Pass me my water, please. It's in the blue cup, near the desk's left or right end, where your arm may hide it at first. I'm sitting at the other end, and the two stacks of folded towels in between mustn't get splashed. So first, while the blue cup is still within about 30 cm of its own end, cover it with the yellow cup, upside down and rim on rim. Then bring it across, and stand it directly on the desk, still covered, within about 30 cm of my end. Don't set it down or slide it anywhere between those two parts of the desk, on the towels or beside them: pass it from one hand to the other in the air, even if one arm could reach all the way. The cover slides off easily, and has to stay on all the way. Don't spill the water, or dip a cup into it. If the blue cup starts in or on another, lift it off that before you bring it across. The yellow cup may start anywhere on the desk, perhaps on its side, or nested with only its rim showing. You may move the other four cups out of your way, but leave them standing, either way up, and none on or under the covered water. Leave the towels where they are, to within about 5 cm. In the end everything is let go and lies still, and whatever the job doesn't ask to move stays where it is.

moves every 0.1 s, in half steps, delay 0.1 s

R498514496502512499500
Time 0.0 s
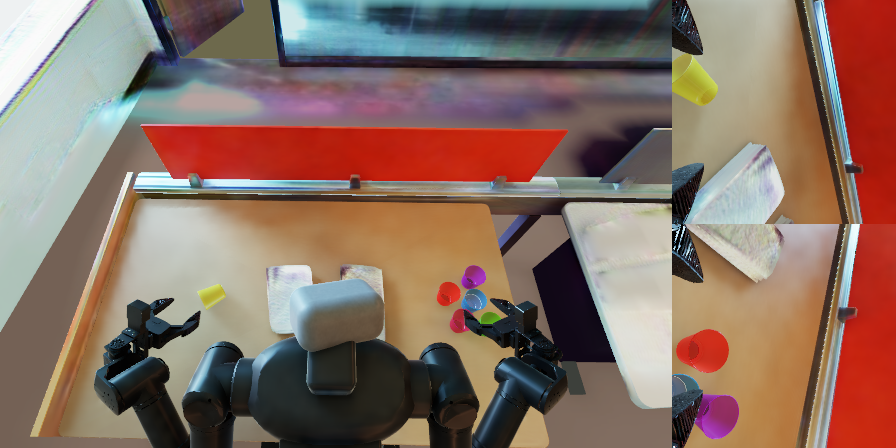C560 R613774338469559575593502537093e577753227 L394774336533558574592498461093e427754227

R496530491505524498500
R487556482510542498500
R485574476513558499500e460368352
R478596455509568500500e483340354
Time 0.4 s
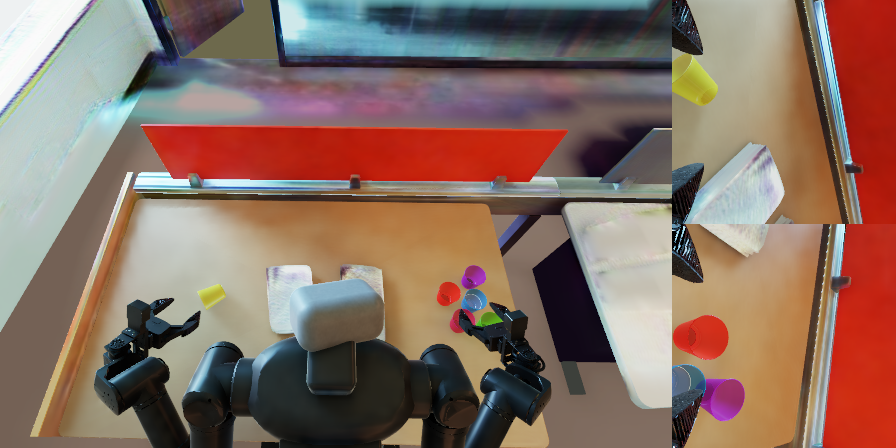C560 R614781338490553585599496514093e569747218 L394774336533558574592498461093e427754227

R474610446511576504500e487362392
R472622438511582506500e483406433
R468628433511586506500e479460472
R461626438511582506500e476514506
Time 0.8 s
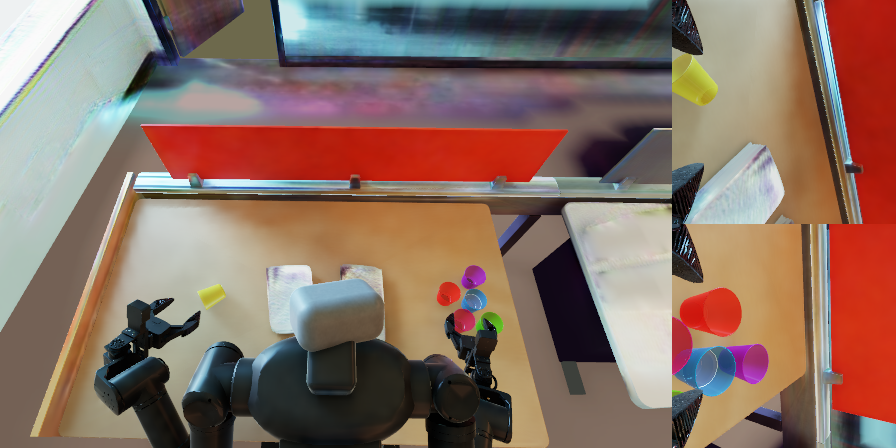C560 R614797332533543584594495466093e565734205 L394774336533558574592498461093e427754227

R456618450513574505500
R457588473509548505500
R471556493506530504500e498550538
R491522500504516500500e510526522
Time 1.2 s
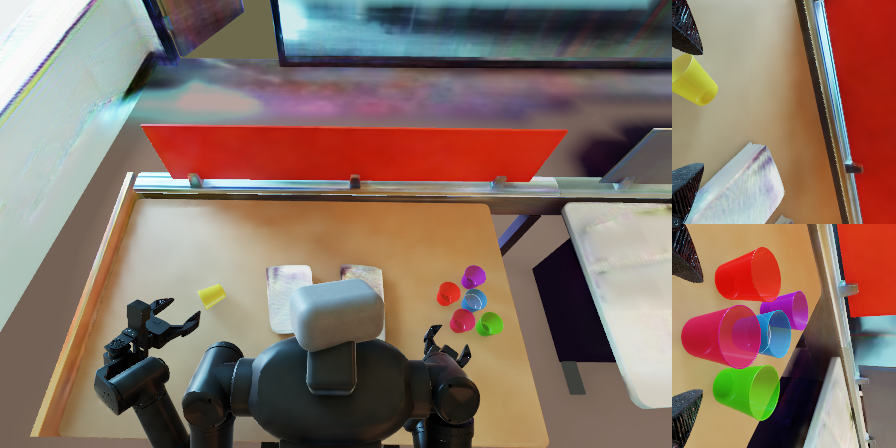C560 R609813324562538568574499433093e561739208 L394774336533558574592498461093e427754227

R489512505
hold
hold
hold
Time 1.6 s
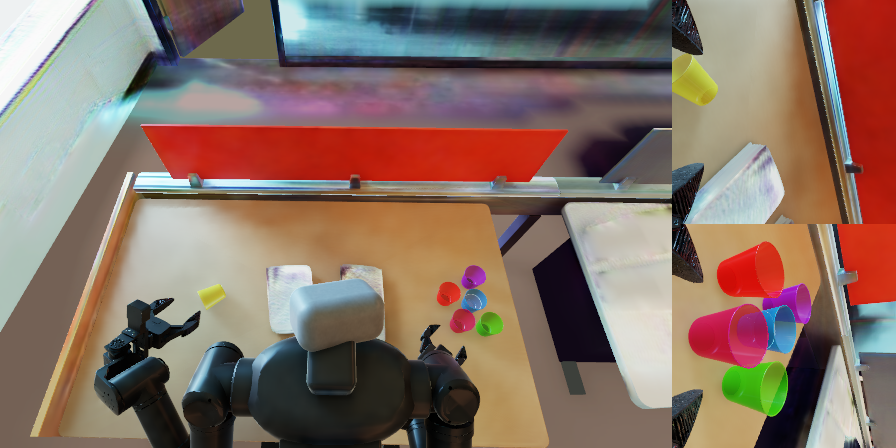C560 R608815324565538566571500430093e563743211 L394774336533558574592498461093e427754227

R510504513
R521512521
R536518536e555526530
R545526546e571532541
R543522551
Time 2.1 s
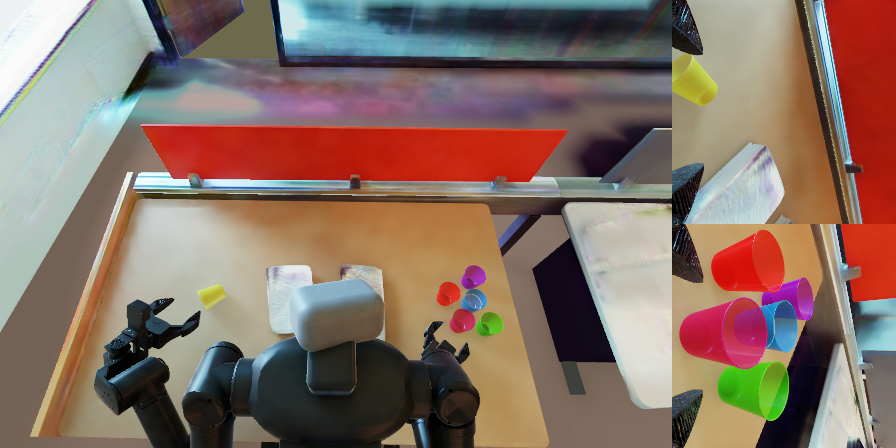C560 R615819330565538566571500430093e569746216 L394774336533558574592498461093e427754227

R538522545
R532516536502498499495e547516536
R527512530502498499495e554510533
R511508515499498498488
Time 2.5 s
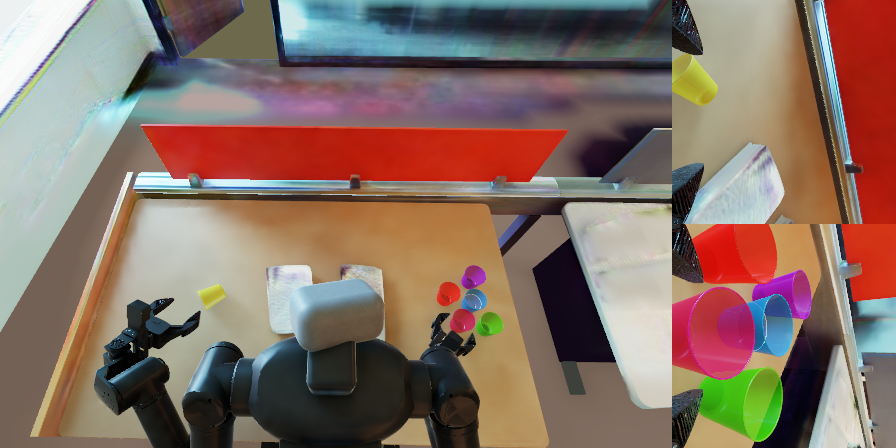C560 R622823337565537567572500430090e577750222 L394774336533558574592498461093e427754227

R500504504500500500488
R498502501500500500488
R498500501500500500488
R498500501500500500488
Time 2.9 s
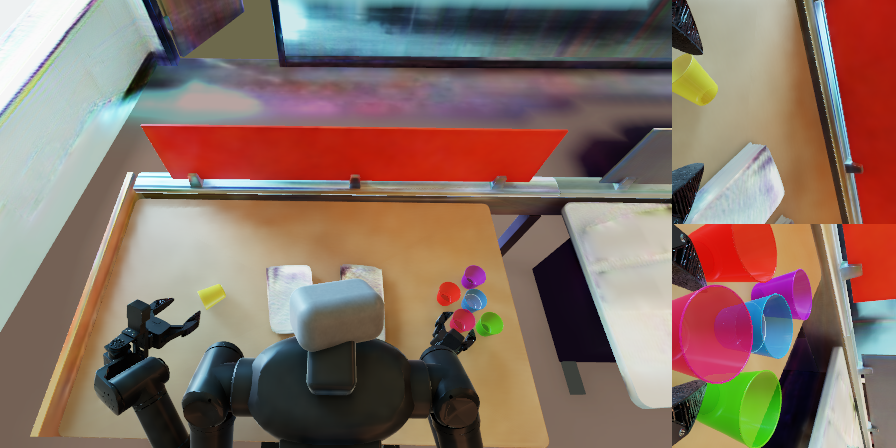C560 R622823338565537567572500430076e580751224 L394774336533558574592498461093e427754227

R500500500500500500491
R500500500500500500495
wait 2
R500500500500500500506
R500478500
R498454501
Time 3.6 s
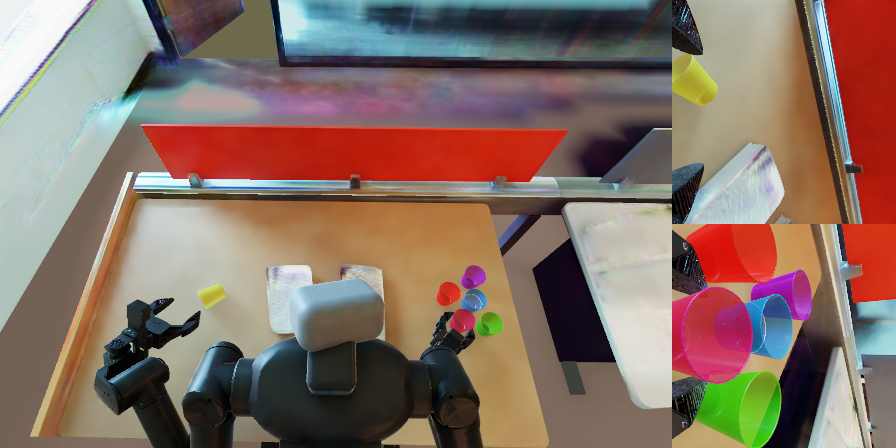C560 R621822338565538566572500430070e581749222 L394774336533558574592498461093e427754227

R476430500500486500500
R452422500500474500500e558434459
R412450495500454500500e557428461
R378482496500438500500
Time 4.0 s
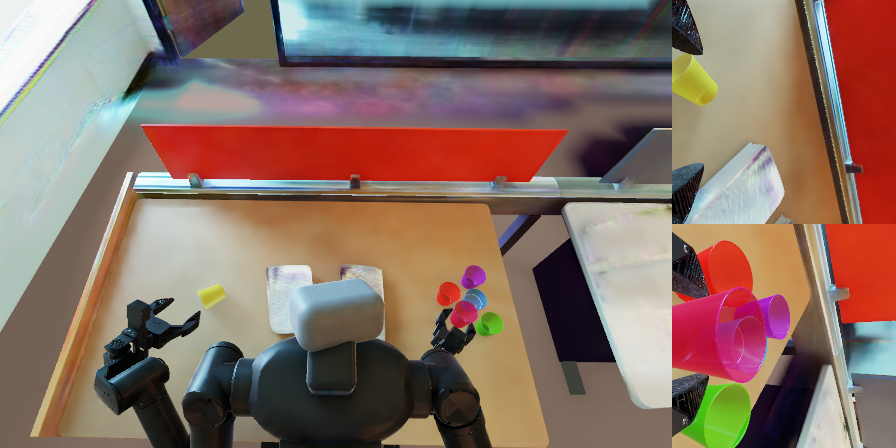C560 R614809339555537575581500441067e588742217 L394774336533558574592498461093e427754227

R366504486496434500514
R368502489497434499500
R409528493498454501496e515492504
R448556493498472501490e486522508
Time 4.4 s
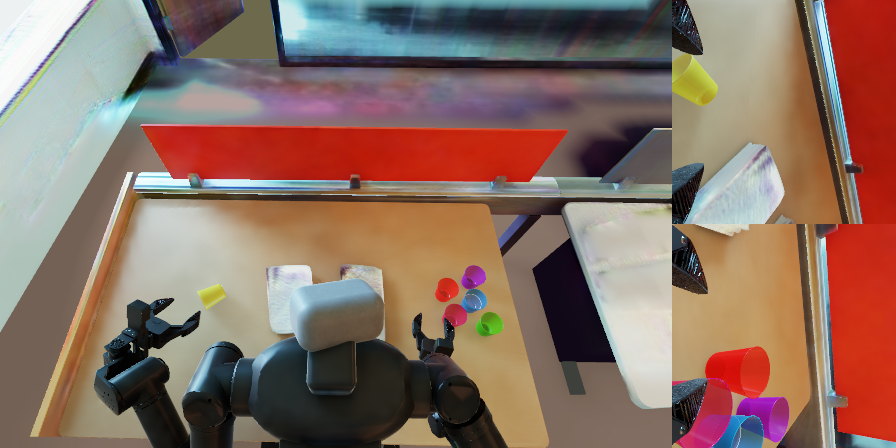C560 R588809338516537591598500482076e597732215 L394774336533558574592498461093e427754227

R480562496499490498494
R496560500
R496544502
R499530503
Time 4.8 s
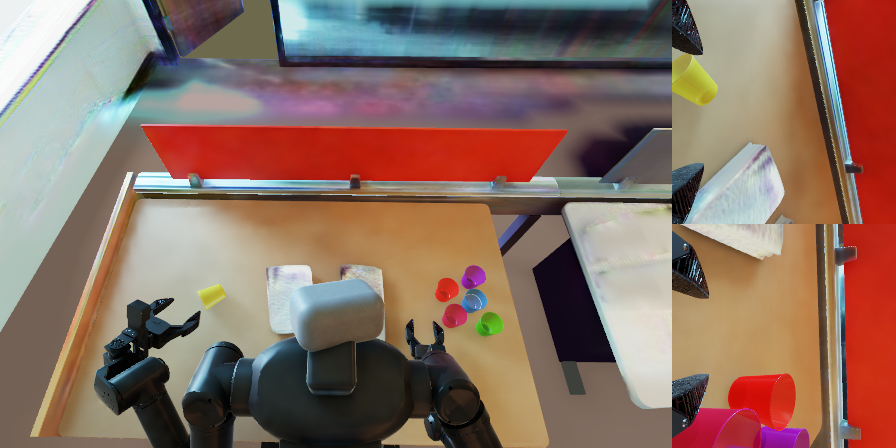C560 R584822337509538592600499490069e593738217 L394774336533558574592498461093e427754227

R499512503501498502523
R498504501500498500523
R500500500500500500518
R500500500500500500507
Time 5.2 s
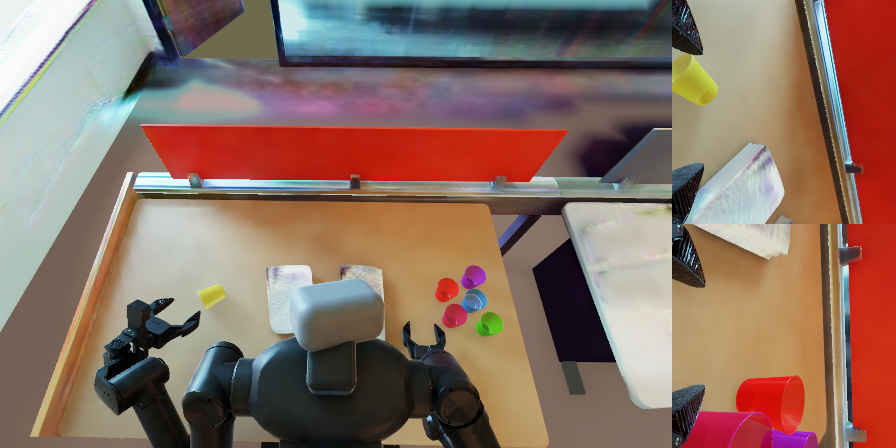C560 R583823337509538592600500491089e592740218 L394774336533558574592498461093e427754227

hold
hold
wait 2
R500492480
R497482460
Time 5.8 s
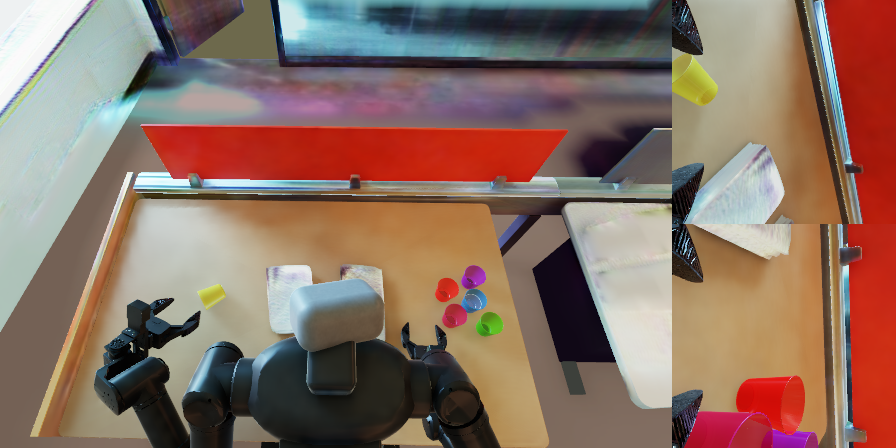C560 R583822337509537592600500491093e592738216 L394774336533558574592498461093e427754227

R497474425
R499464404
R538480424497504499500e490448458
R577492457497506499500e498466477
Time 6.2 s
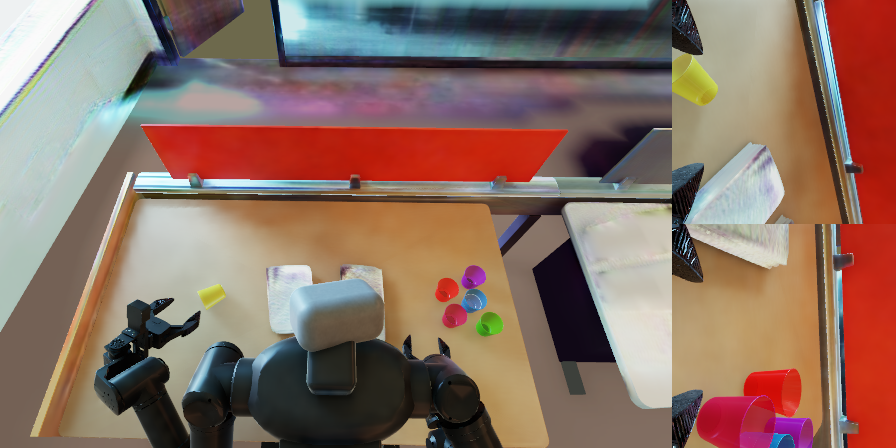C560 R584817323509537592600501490093e593730211 L394774336533558574592498461093e427754227

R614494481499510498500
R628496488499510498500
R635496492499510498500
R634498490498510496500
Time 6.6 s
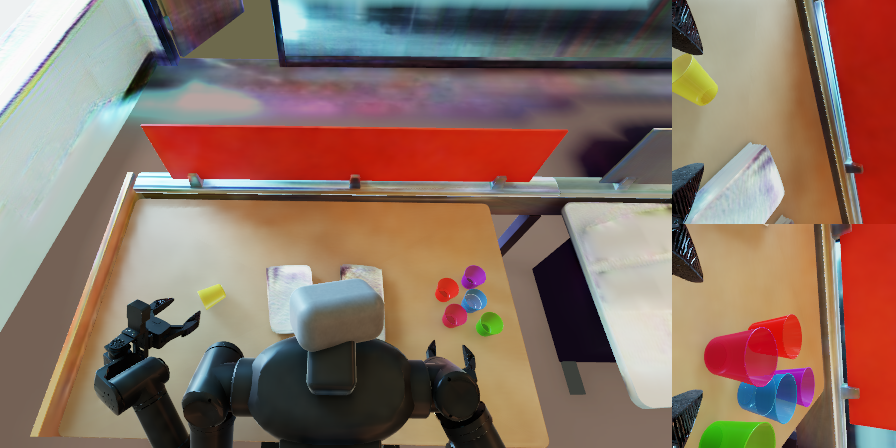C560 R606815319515537592599501484093e595726210 L394774336533558574592498461093e427754227

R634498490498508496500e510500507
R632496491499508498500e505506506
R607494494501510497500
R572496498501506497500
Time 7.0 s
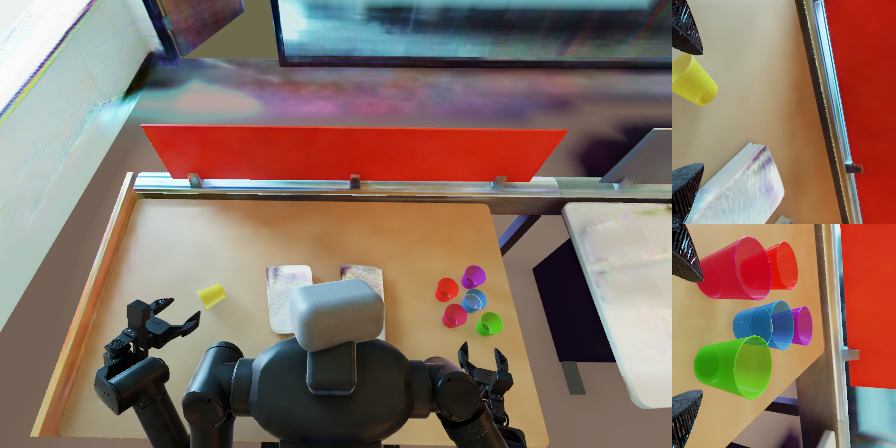C560 R634815317522538590597500476093e599725212 L394774336533558574592498461093e427754227

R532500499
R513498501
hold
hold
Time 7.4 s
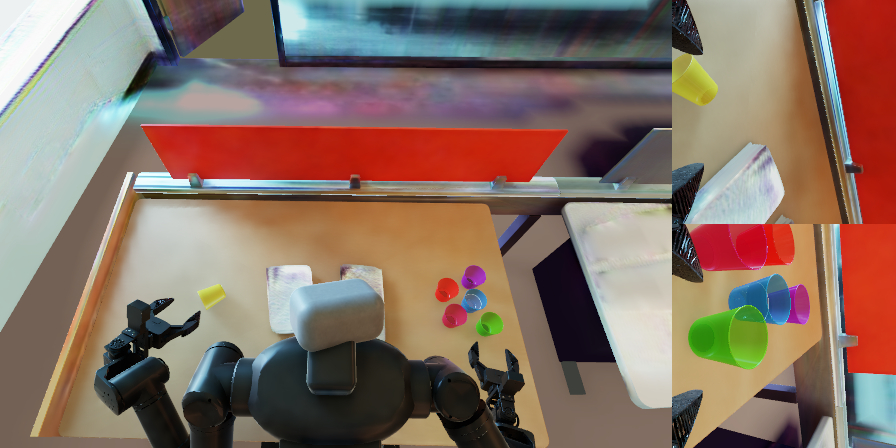C560 R638815317523537590597500476093e600727214 L394774336533558574592498461093e427754227

R504506514
R508512527
R511520550
R517526562
R516522565
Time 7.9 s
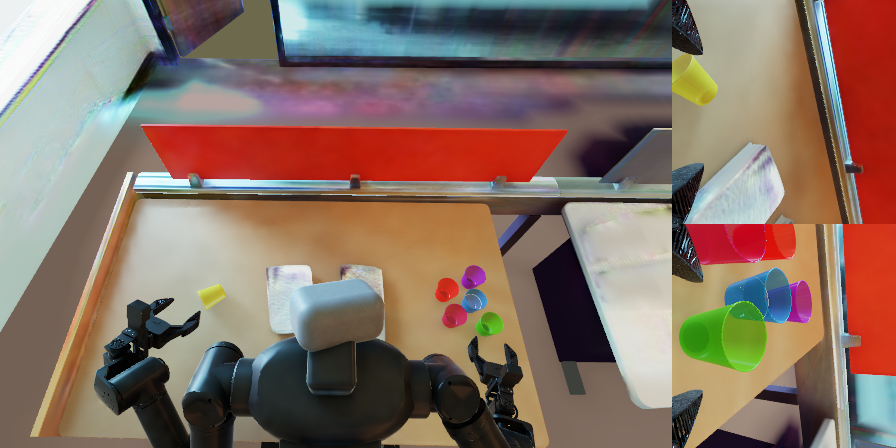C560 R640818324522538590597500476093e601730217 L394774336533558574592498461093e427754227

R515522559
R512518545500500500495
R508514538500500500495
R505508520500500500488e492518510
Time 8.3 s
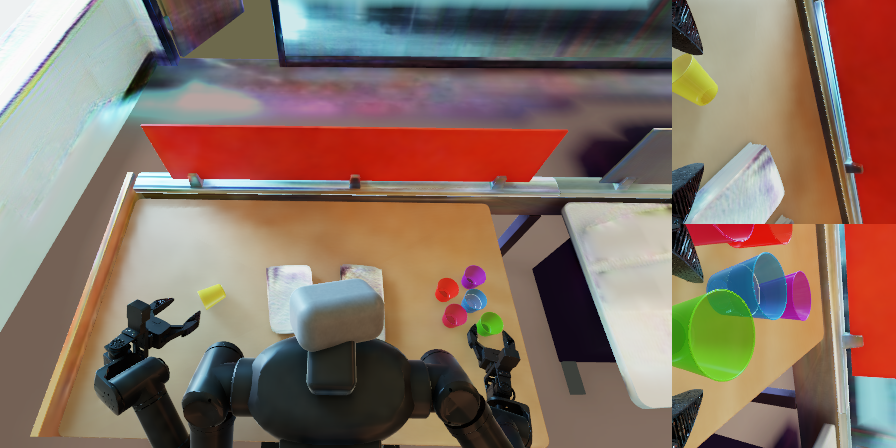C560 R643822335523537590597500476091e603737224 L394774336533558574592498461093e427754227

R501504506500500500488e490510502
R502500499500502500488
R500500500500500500488
R500500500500500500488
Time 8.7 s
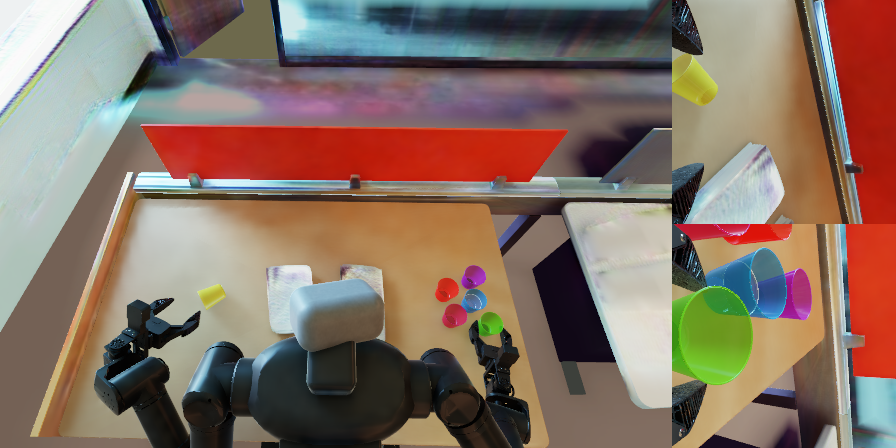C560 R643823337523538590597500476075e602739225 L394774336533558574592498461093e427754227

R502500499500500500491
R502500499500500500495
hold
hold
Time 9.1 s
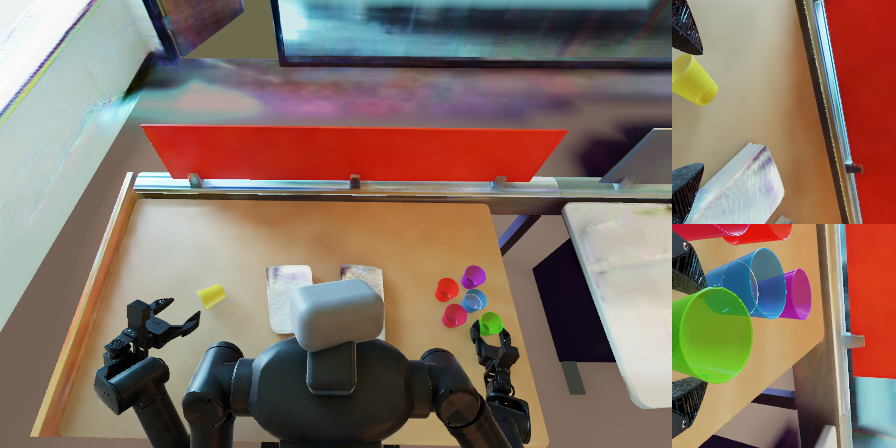C560 R643823337522538590597500476070e603737224 L394774336533558574592498461093e427754227

hold
R500500500500500500506
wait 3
R499482498
R499462498
R492436477
R485422456500502500500
R474450417
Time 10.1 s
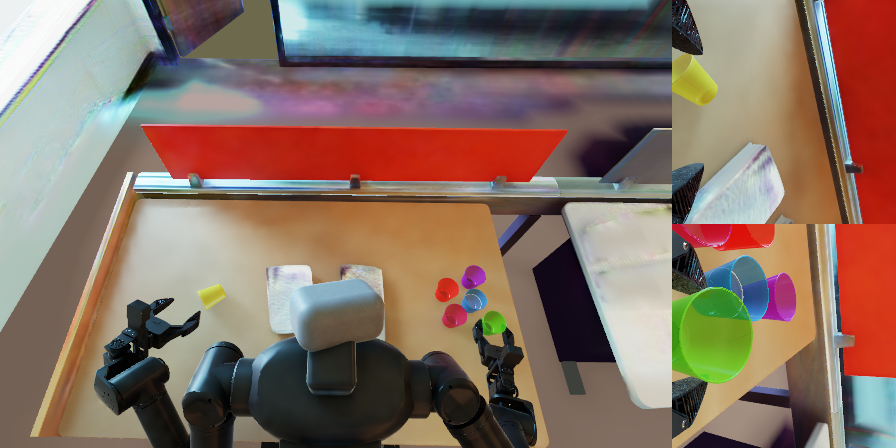C560 R642812333523537590597500475070e602730218 L394774336533558574592498461093e427754227

R463478394500504500500e445456431
R459500376496506500500e426468432
R462496381498506501500
R465504388
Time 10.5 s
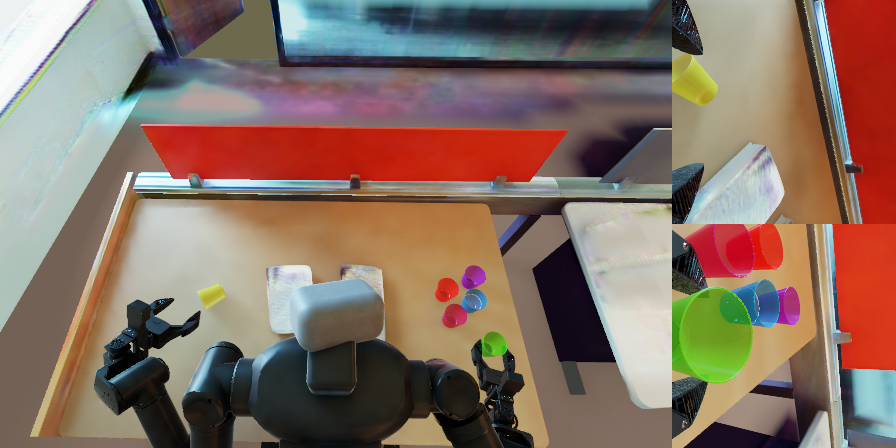C560 R635808310526537589596500472070e592722206 L394774336533558574592498461093e427754227

R464518391498504501500
R475540426
R486560460
R494558492
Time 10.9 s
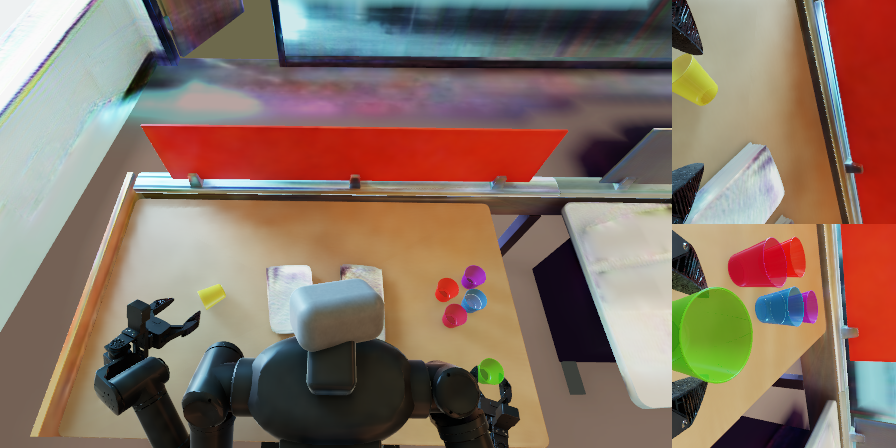C560 R630815295528537588595500470070e584722203 L394774336533558574592498461093e427754227

R496554502e507544525
R498536505e516530521
R497526503
R498514501500502500523
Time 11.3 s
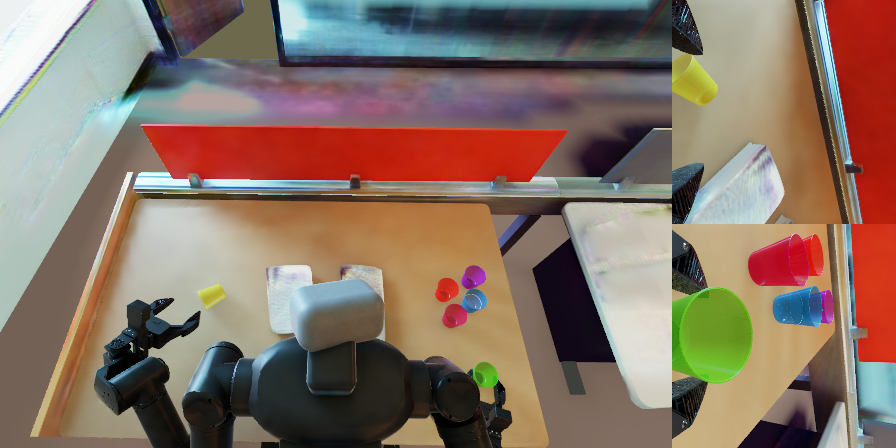C560 R629823294528538588595500470070e584729206 L394774336533558574592498461093e427754227

R499504503500500500523
R498502501500500500518
R500500500500500500507
hold
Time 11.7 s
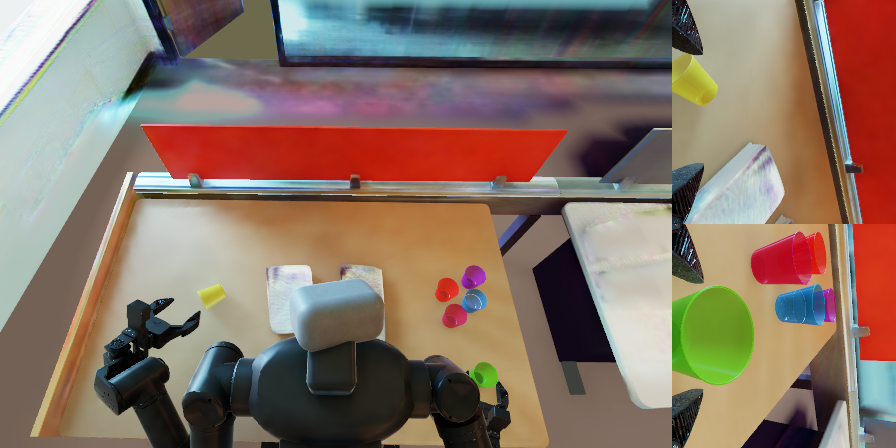C560 R629823295528537588595500469093e584730207 L394774336533558574592498461093e427754227

hold
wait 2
R492488482
R487476462
R477460429e498446470
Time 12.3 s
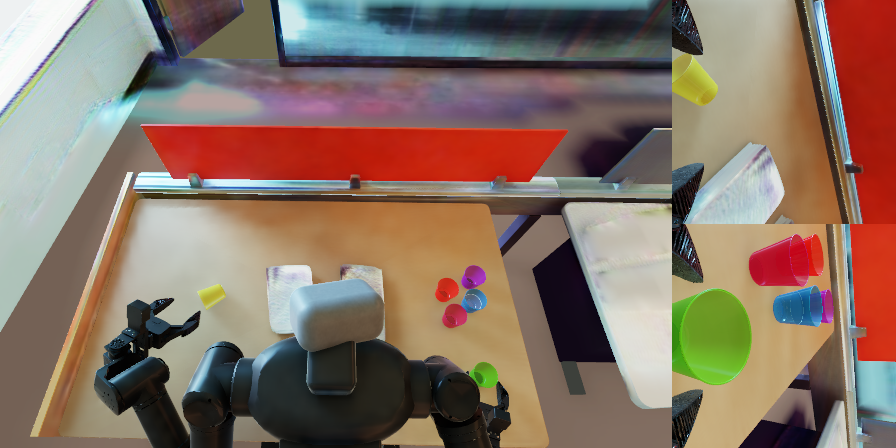C560 R628821292528537589595500470093e584727205 L394774336533558574592498461093e427754227

R473446411e495432465
R465458452496502502500
R464466503496506502500
R458466572502508499500
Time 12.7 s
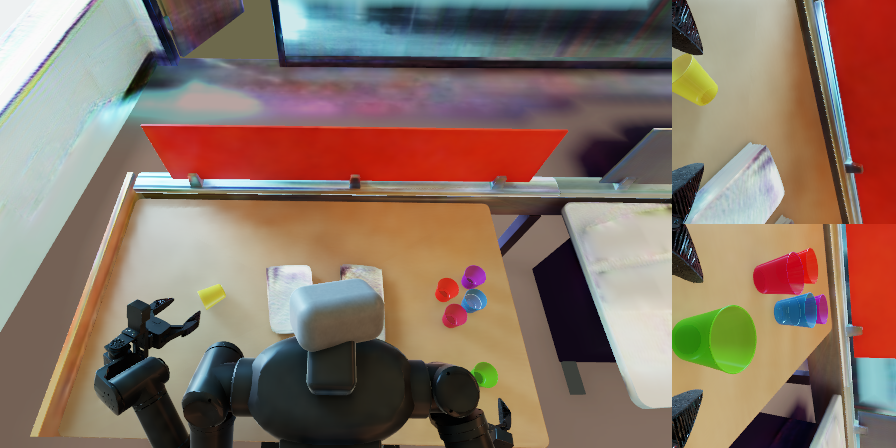C560 R622812283530538587595500467093e583718200 L394774336533558574592498461093e427754227

R456472603502512499500e512492501
R452482627504512500500e517520512
R446500629503508501500
R448514629503510503500
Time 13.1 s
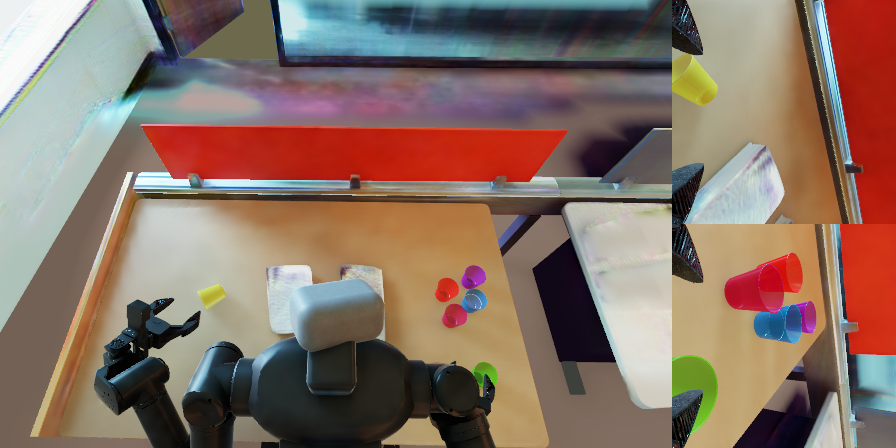C560 R613811305539539584591498459093e583720202 L394774336533558574592498461093e427754227

R453520629505512502500
R461518599504508500500
R473512571504506500500e510552537
R489508534e517524523
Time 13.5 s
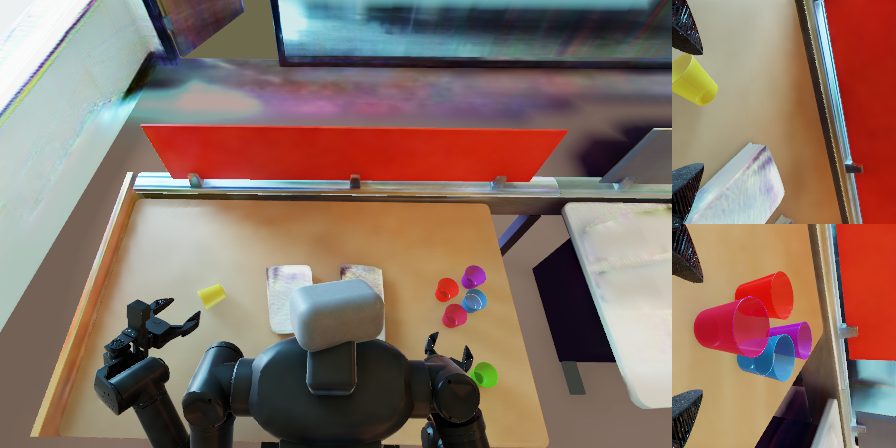C560 R606814324545537581588499452093e581733207 L394774336533558574592498461093e427754227

R491504515
hold
hold
hold
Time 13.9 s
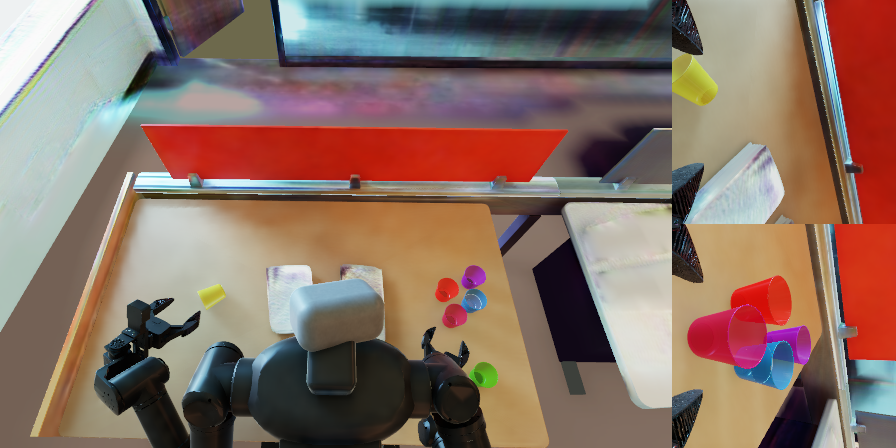C560 R605815326544537582588500452093e583736210 L394774336533558574592498461093e427754227

hold
R508506512
R513512525
R525518546
R531524559e526536543 Le486484482
R532520560e527534545 Le482478480
